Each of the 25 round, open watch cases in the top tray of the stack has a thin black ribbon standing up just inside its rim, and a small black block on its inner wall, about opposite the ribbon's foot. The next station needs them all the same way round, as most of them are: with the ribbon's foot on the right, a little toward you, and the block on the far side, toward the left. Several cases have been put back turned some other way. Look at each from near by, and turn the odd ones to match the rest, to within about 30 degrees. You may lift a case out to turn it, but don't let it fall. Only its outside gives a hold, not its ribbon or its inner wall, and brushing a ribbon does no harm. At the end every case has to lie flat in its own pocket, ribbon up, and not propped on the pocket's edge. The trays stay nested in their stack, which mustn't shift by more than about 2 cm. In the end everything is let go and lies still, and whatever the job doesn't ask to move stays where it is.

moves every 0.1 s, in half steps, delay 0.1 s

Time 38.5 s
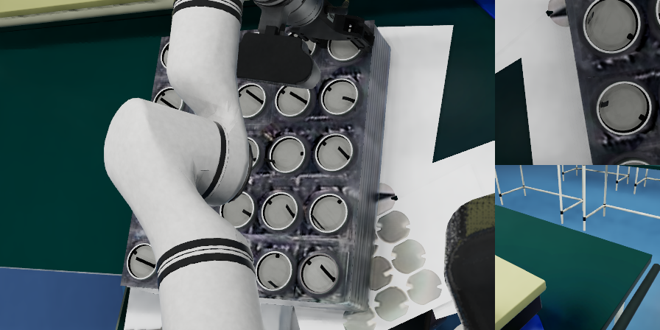C560 R548686375460558571587499550062e570674281 L433713360503599512404500529056e425629298

L491444489495522503500
L476452469497520503500
L466472449497516503500
L448488433494514504500
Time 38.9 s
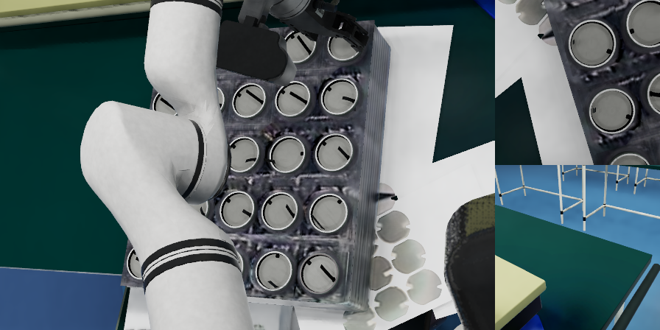C560 R548686375460558571587499550062e570674281 L432705356503600509409499542056e420627296

L451492436495512503500
L454498435495514503500
L454500435495514503500
L469500459497508503500
